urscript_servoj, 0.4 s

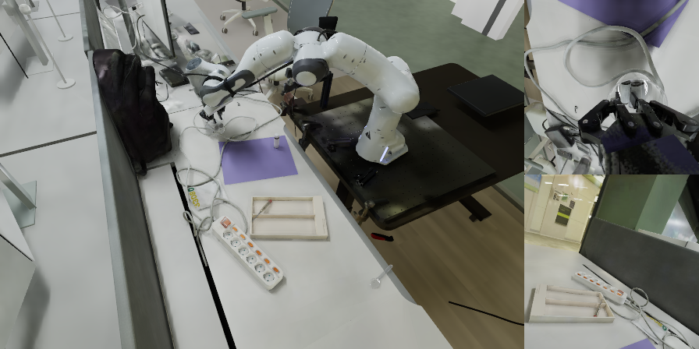R joints -27 61 -18 -67 4 121 40, 544 -493 60, -22 -12 -97, 95 18 -24, 30. Camera 826 691 1018, -26 -60 -75, -92 40 0
servoj([-0.4658, 1.0596, -0.3065, -1.1687, 0.0684, 2.1041, 0.6979])
rq_move(168)

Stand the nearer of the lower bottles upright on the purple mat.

servoj([-0.4859, 1.0754, -0.2883, -1.1625, 0.0754, 2.1333, 0.6625])
rq_move(166)
